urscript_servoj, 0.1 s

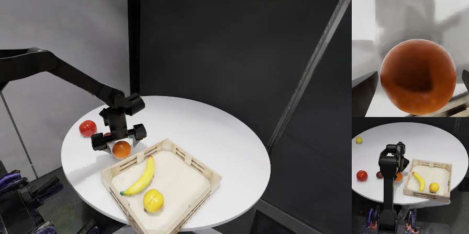R joints -1 123 84 -41 -7 -63, 434 13 46, 18 12 -98, 88 -47 10, 86. Camera 127 -410 475, 75 47 -47, 58 -81 11
servoj([-0.0166, 2.1405, 1.4666, -0.7189, -0.1239, -1.0963])
rq_move(1)

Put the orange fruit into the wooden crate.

servoj([-0.0118, 2.1693, 1.4558, -0.6764, -0.1183, -1.0877])
rq_move(0)
